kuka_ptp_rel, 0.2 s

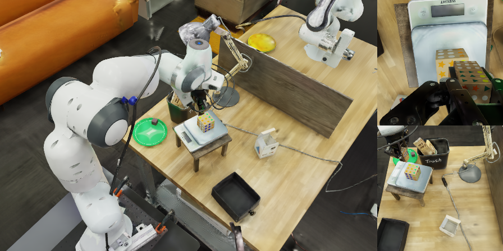R joints -19 0 19 -126 -1 128 24, 540 -2 295, 3 -2 -100, 42 91 0, 30. Camera -133 -480 1295, 47 37 -80, 62 -78 0

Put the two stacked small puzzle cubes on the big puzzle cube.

PTP_REL {A1 -0.53, A2 1.23, A3 -0.37, A4 2.48, A5 -0.37, A6 -1.29, A7 -1.47}
GRIP(0.0)
